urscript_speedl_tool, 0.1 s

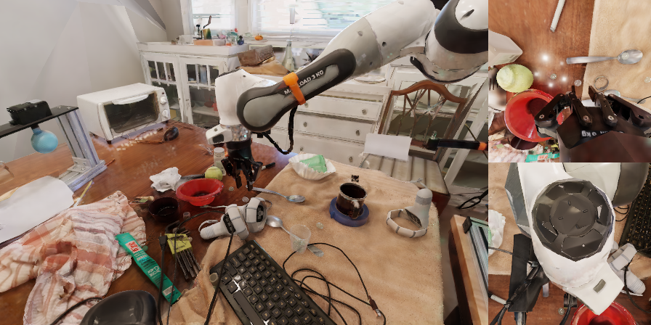R -4 455 608, 11 99 -7, 85 -13 -51, 34. Camera 512, -1 52 86, 100 1 0

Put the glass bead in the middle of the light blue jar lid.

speedl(in_tool([-0.003, 0.001, 0.081, 0.00, 0.00, 0.00]), a=5)
rq_move(152)
